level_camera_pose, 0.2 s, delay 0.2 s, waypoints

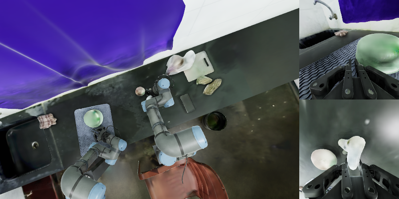R 1 1422 173, -33 92 -19, 83 19 -53, 30. L -459 1414 -108, -86 40 33, 42 16 89, 12. Camera 1444, 0 99 11, 100 0 0
R500855293467592481583519447030 L385854223414540533542516589012

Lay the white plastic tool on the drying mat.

R501851292467592480583518447000 L386849223414540533542516589013
